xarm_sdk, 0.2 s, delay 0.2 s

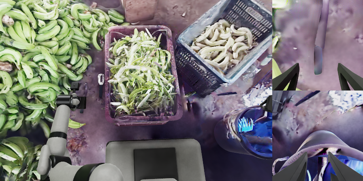R 333 -515 288, 19 -7 -98, -39 -92 -1, 32. L 414 416 71, 21 1 -98, -1 -100 -1, 60. Camera 177 114 1032, 31 -3 -95, -2 -100 3
right.set_servo_cartesian([333.4, -515.1, 287.6, -179.4, -11.6, -22.9])
right.set_gripper_position(300)
left.set_servo_cartesian([414.5, 416.2, 71.3, -179.2, -12.4, -0.9])
left.set_gripper_position(567)

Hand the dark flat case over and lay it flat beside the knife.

right.set_servo_cartesian([328.9, -517.2, 286.5, -180.0, -10.9, -22.7])
right.set_gripper_position(299)
left.set_servo_cartesian([414.6, 416.1, 71.3, -179.2, -12.4, -1.0])
left.set_gripper_position(566)
